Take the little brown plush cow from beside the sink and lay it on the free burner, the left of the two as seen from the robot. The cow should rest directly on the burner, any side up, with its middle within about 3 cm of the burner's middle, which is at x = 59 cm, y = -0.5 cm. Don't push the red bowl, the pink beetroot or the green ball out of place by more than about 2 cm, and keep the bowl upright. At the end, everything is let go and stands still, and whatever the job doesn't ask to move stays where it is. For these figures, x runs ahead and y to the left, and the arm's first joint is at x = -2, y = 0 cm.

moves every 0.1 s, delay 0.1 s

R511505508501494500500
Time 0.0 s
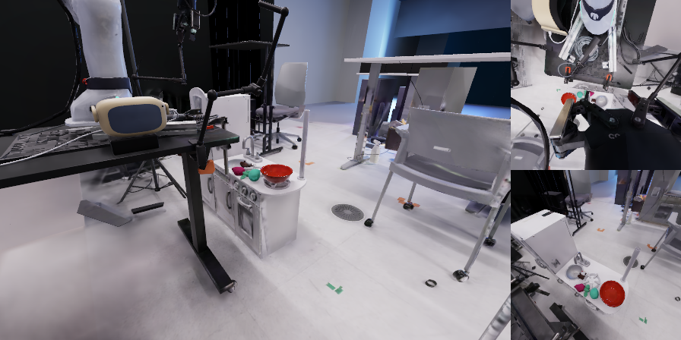C524 R431479519488599488428500569087e359384443

R521510516501488500500
R539520529502482500500
R554529539502479500500
R563537546502478500500
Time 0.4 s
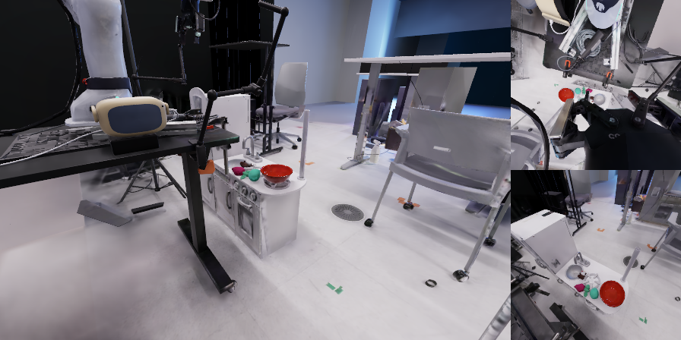C524 R435482523491599489421499561087e363382446

R567544548501478501500
R566551548500477501500
R564554547500477501500
R561559545501477501500
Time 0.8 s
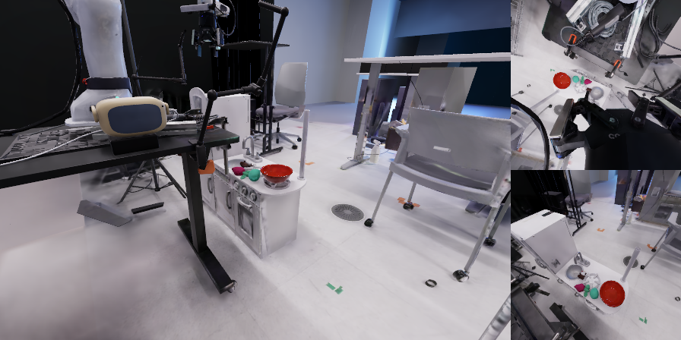C524 R451494535493599490410498543087e381379462

R559562544501477500500
R555566540501477500500
R552569538502477499500
R549572534502477499500
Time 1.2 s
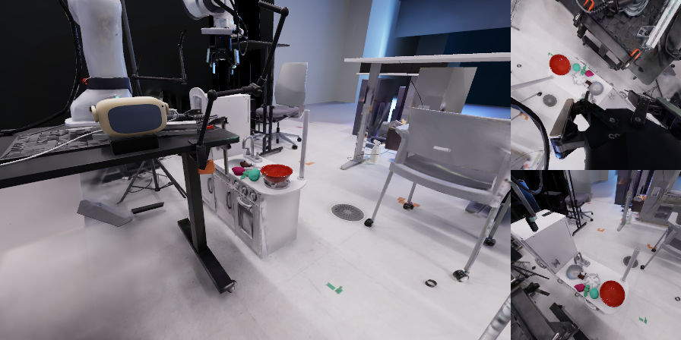C524 R465512546494599491403496523087e399384479

R546574532502477499500
R543577528502477499500
R541579526502477499500
R538581524503477499500
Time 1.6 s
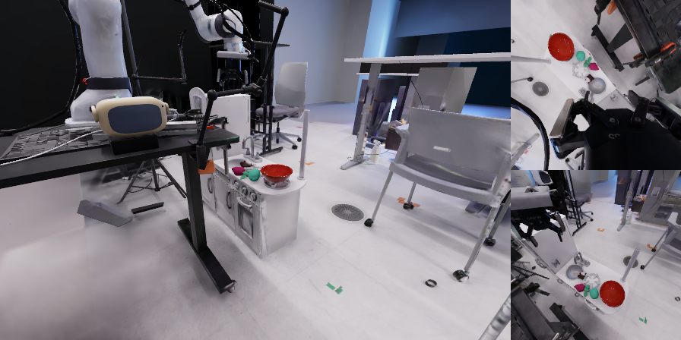C524 R475534554496600492400496501087e415394493

R535582523503477499500
R531583522504477499500
R527584521504478499500
R524585520504478499500
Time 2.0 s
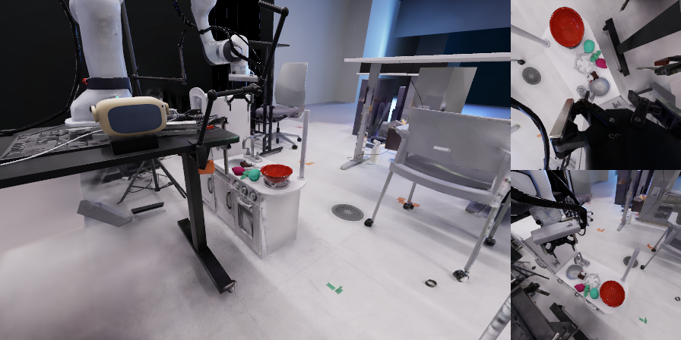C524 R482558558498600493402497479087e427410503

R522586519504477499500
R520587517505477499500
R519588516505477499500
R517583514504484500500
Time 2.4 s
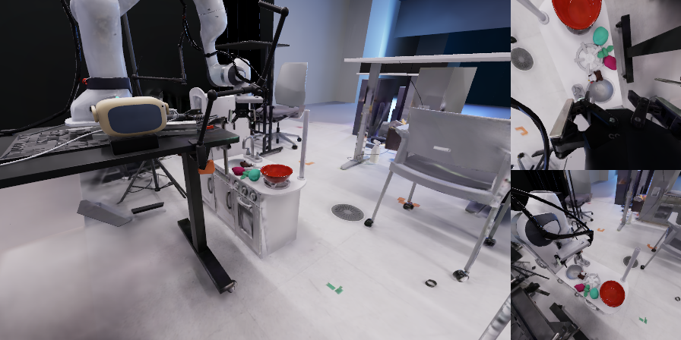C524 R486583560500600494409497458087e437429509

R516578514504490499500
R515565514503495499500
R514554513503497499500
R513539512503498499500
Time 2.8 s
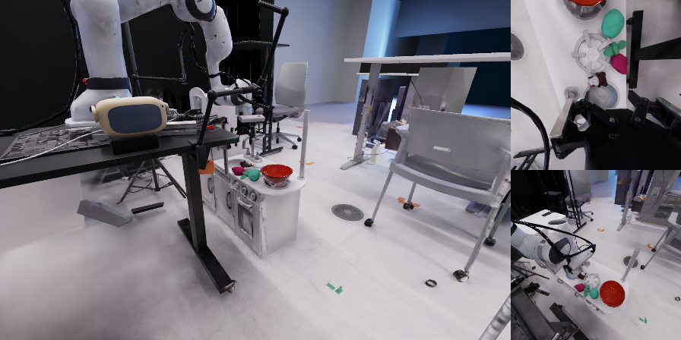C524 R487605561499600495413497450087e442447512

R512528511503498498500
R511516510503498498500
R510508509502498498500
R509503508502498499500
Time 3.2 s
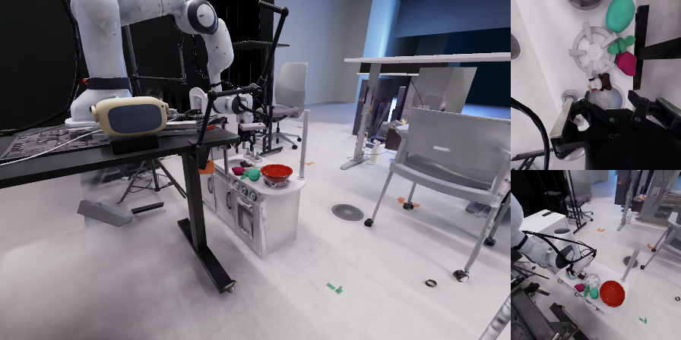C524 R488614562499600496413497450087e443457512

R508500507502498499500
R506500506502498499500
R505500505
R504500504
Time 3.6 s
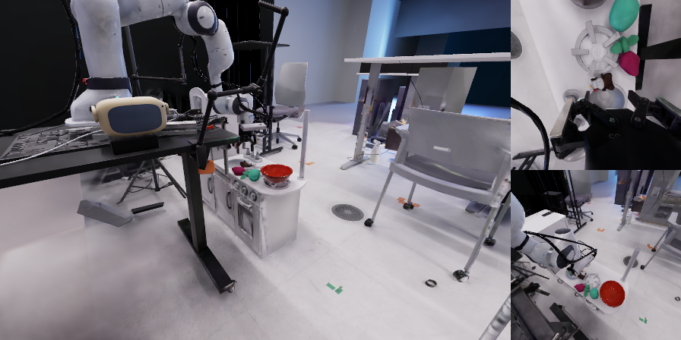C524 R489614563500600497414498450087e443458512

R503501503
R502501501
hold
hold
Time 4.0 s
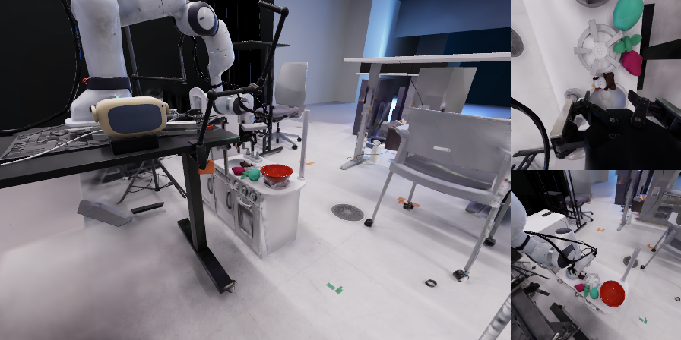C524 R490614564501600498414499449087e443459512

hold
hold
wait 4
R502512499500498500500
R504524497500495500500
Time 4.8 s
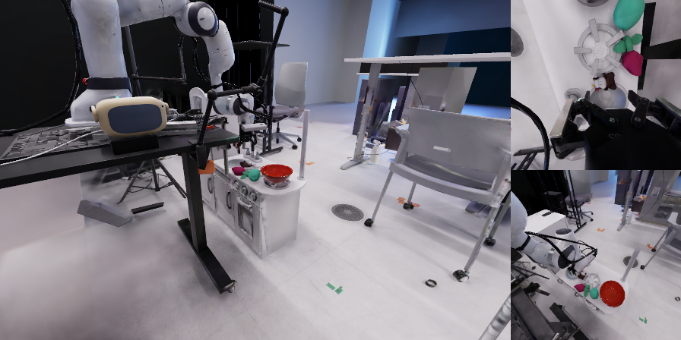C524 R490614564500600498414499448087e443459512

R504524497500496500500
R504530498500496500500
R504530500500496500500
R504528502501496500500
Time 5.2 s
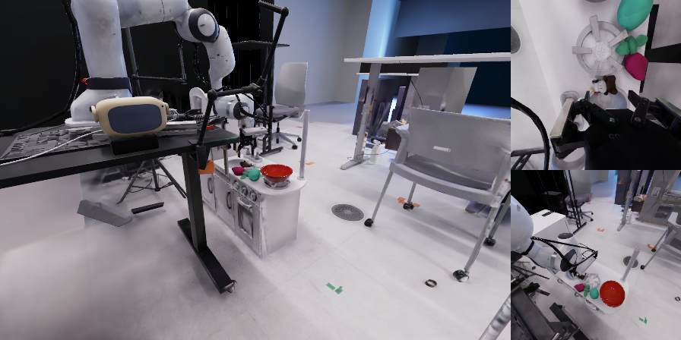C524 R490620563500600498417499445087e444465511

R504523503501497500500
R504520503501497500500
R504517503
R503514502
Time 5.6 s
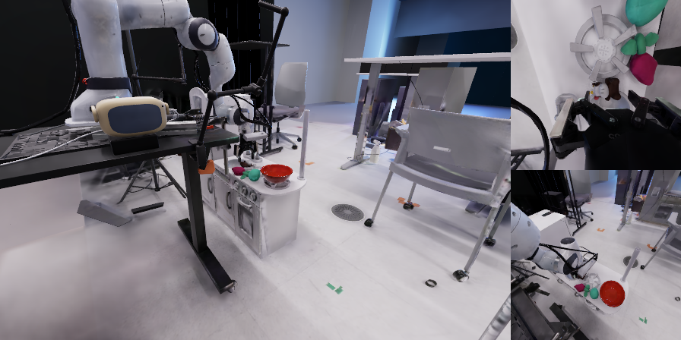C524 R490627563501600498418500442087e443471510

R503513502
R502511501500499500500
R502511501
R501511501
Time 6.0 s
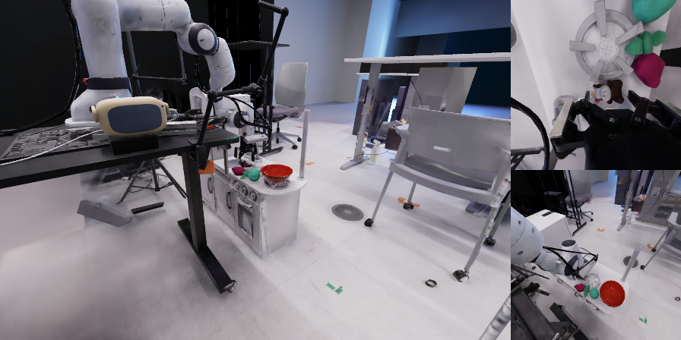C524 R491630563501600499419500441087e443475510

R501509501
R501507501
R501505501
R501503501
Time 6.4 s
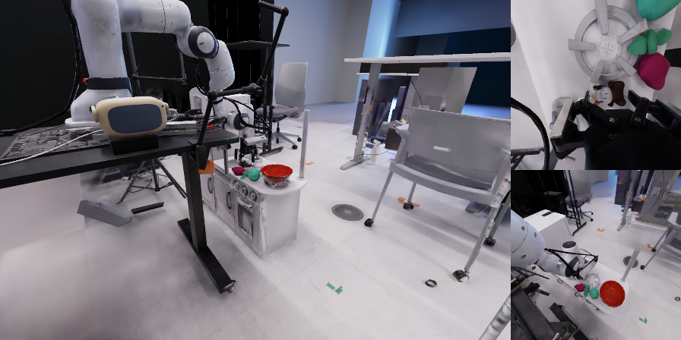C524 R491632563501600499419501441087e443478510

R500502500499499501460
R500501500499499501460
R499501500499499501460
R499501499499500501460
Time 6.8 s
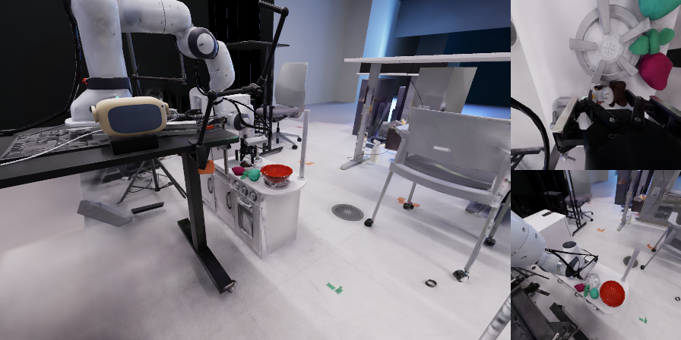C524 R491633563502600500419501441070e442478510

R499501499499500501460
R499501498499500501460
R499501499499500501460
R499501499499500501460
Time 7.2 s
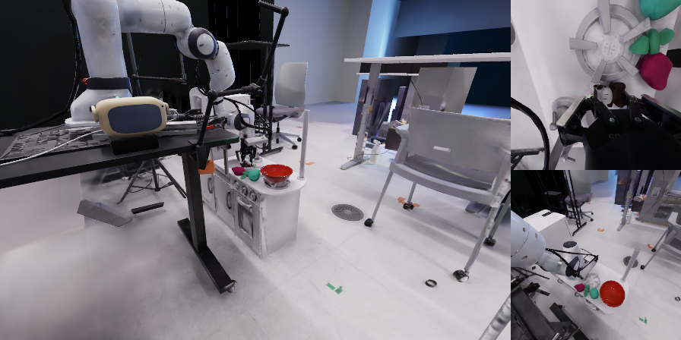C524 R491633563501600499420500441055e442479510

R499500499500500500460
hold
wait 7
R500488499
R501476498
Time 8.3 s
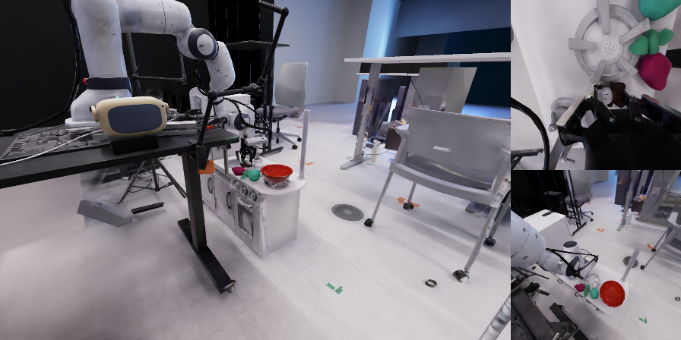C524 R491633563500600498420499441055e443478509

R505462493
R509450488
R516448478
R520450470
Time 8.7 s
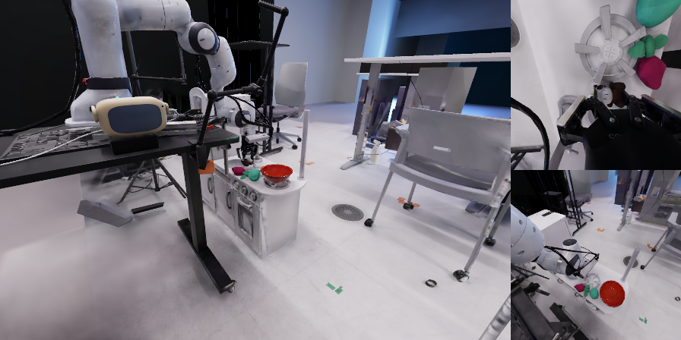C524 R494627563502600500420501441055e444473509

R522465463
R521479462
R514489469
R509500478
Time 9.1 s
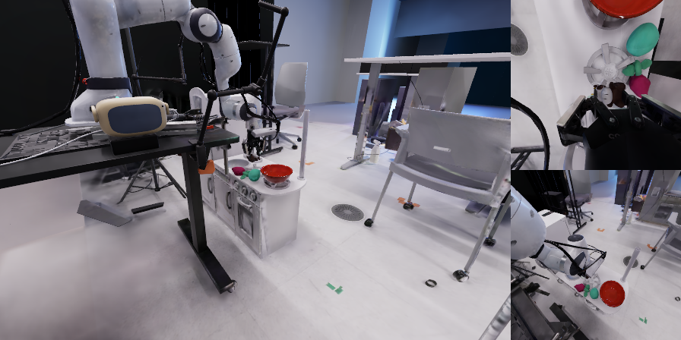C524 R502619553502600499419501441055e449465504

R505506487
R504509492
R505511495
R507512497
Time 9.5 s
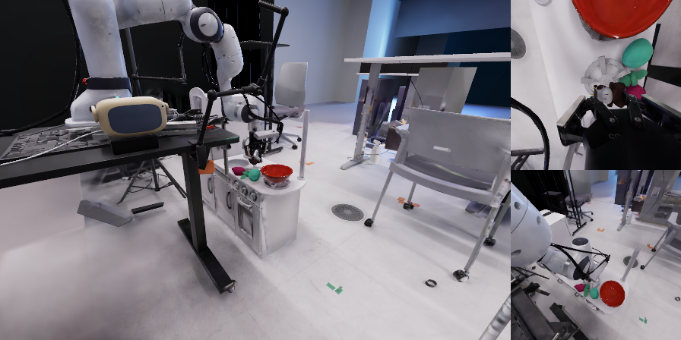C524 R504620547501600498419500441055e451465501

R509510499
R509510501
R508510502
R507510503
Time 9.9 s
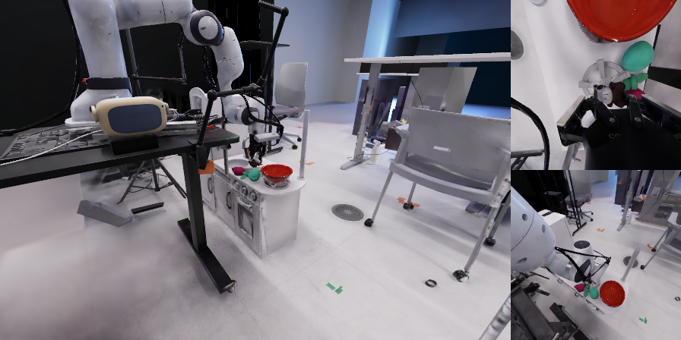C524 R504623545500600498420499441055e451468500

R507511504
R507508504
R506506504
R506503504
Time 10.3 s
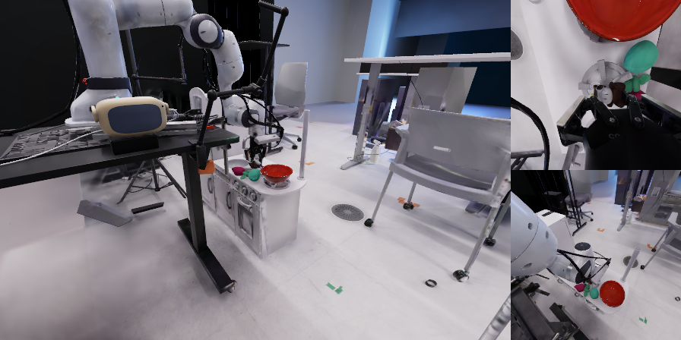C524 R505625545501600499420500441055e451470500

R506501504
R506501504
R505501504
R504501503
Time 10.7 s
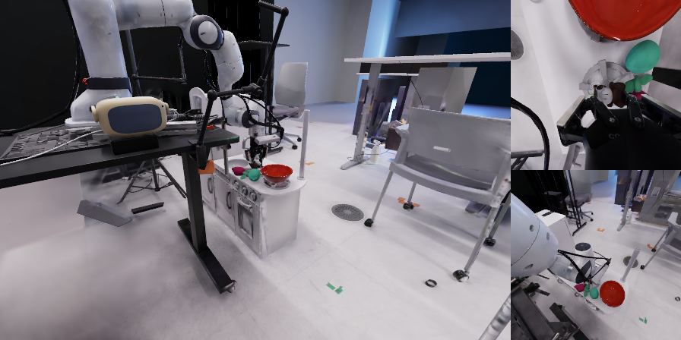C524 R505626546501600499420500441055e451471500

R502501501
hold
hold
hold
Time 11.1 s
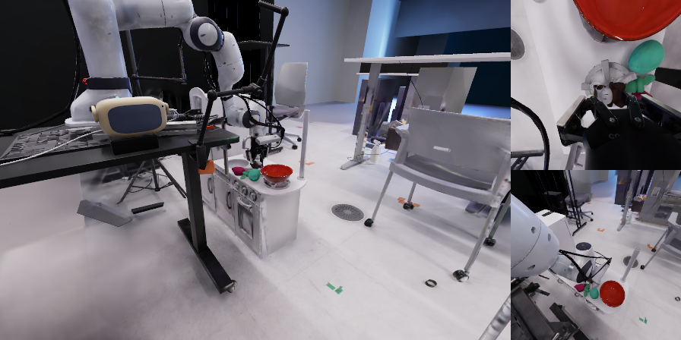C524 R506626546501600499420500441055e451472500

hold
hold
hold
R499499500500500501524
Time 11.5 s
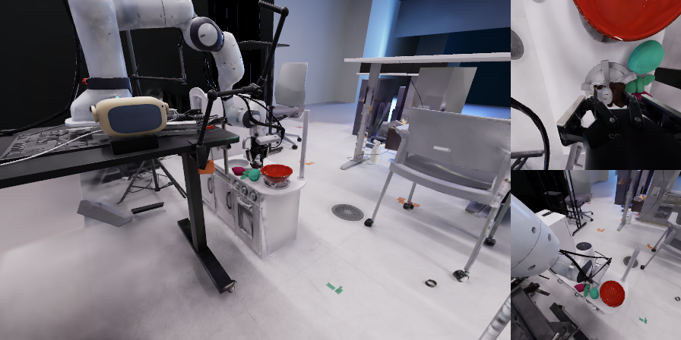C524 R506626546501600499420500441055e451472500

R499499500500500501524
R500499500500500500524
R500499500500500500518
R500500500500500500509
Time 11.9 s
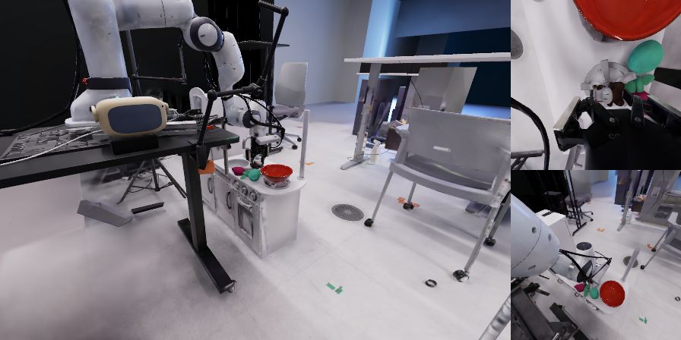C524 R506626546500600499420499440074e451472499

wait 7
R500487500
R500475500
R499459500500500500509
R497445498500500500509
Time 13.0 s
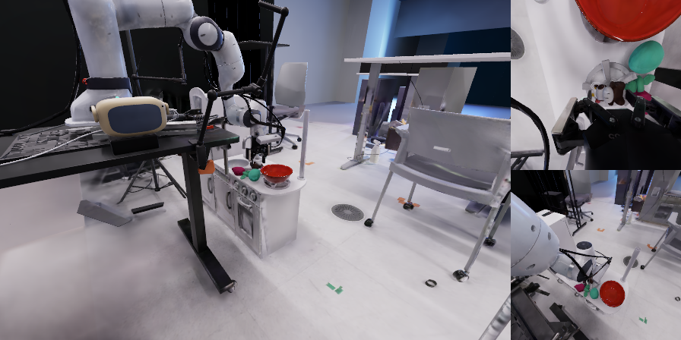C524 R507624547501600499420500440079e451470499

R493436496499501501507
R490432494
R487448492
R485465490499502502500
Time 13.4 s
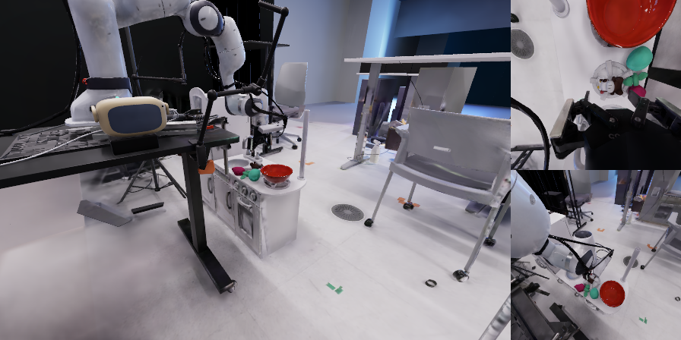C524 R510610549502600500420502439087e451459499

R484481490499502502500
R485491491499502502500
R488494493
R491494495
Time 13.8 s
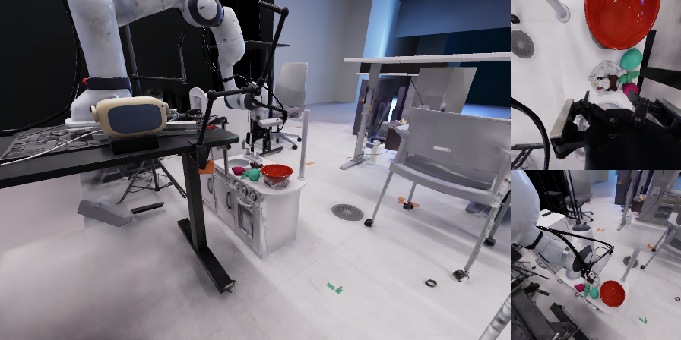C524 R508605547501600499421500439087e451452499

R493493496
R496494498
R498495499
hold
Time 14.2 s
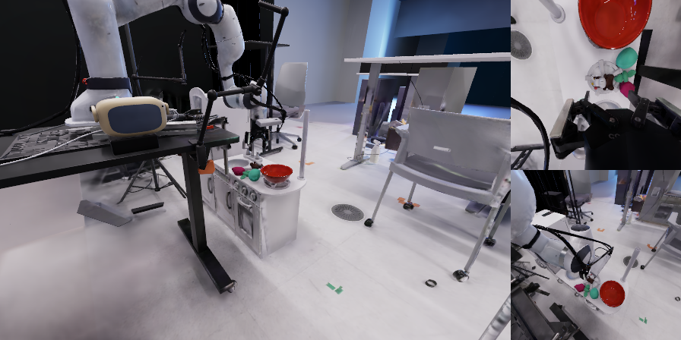C524 R506604546500600498420499441087e451450498

hold
R502502501
R502503501
R502503501
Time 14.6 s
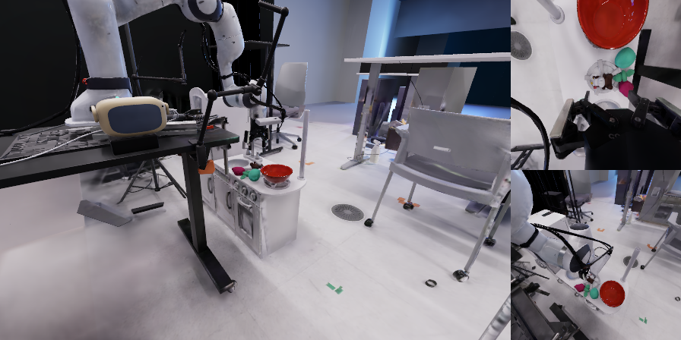C524 R505603546500600498419499441087e451449498

R502503501
R502503501
R502503500
R502503500
R502503500
R501503501
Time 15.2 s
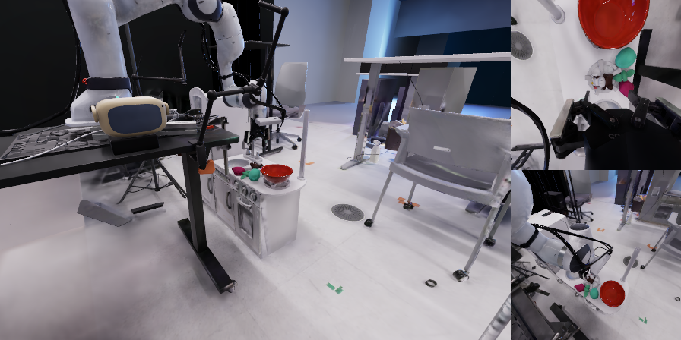C524 R506603546500600499419499441087e451449498

R501503501
R501503501
R502502501
R502501501
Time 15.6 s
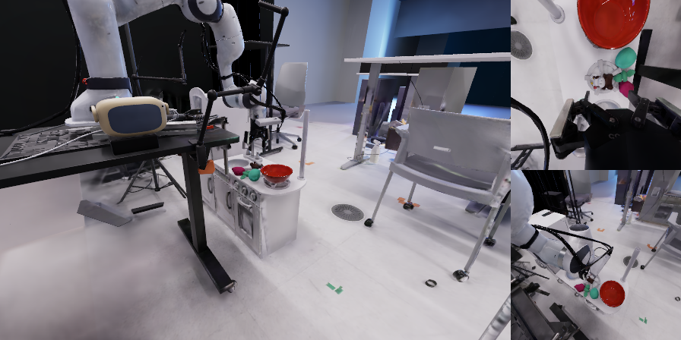C524 R505603546500600499420499441087e451449498

R503500501
R503500501
R502500501
hold
hold
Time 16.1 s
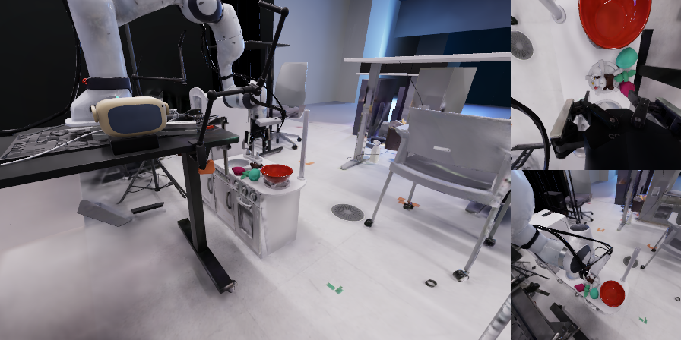C524 R506603546501600499420500441087e451450498

hold
hold
hold
hold
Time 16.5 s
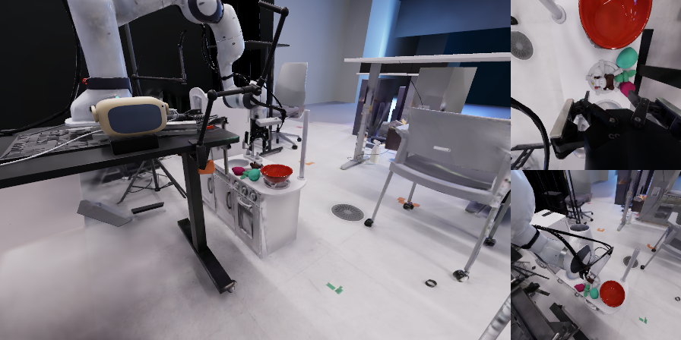C524 R506604546501600499419500441087e451450498

hold
hold
hold
hold
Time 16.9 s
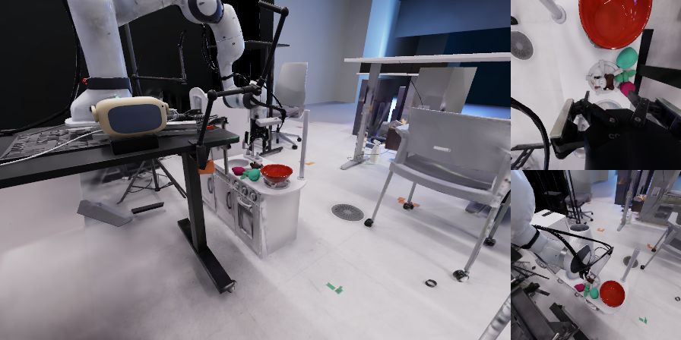C524 R506604546501600499419500441087e451450498

hold
hold
hold
hold
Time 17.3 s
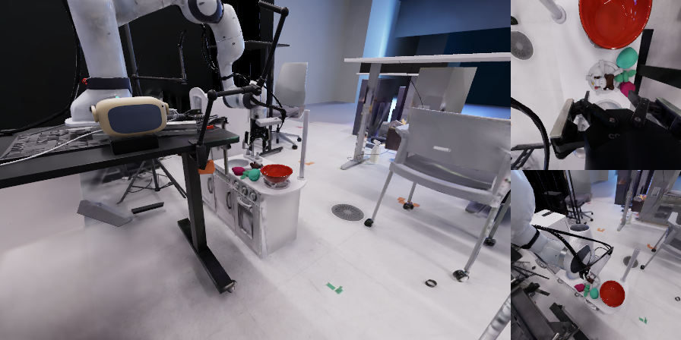C524 R506604546501600499419500441087e451450498

done
